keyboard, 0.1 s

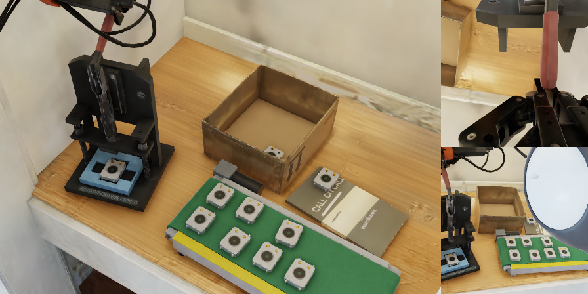R -186 561 823, 10 95 30, -96 1 29, 8. Camera 899, 0 74 67, 100 0 0

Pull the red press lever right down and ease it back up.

> a5 r4 s15
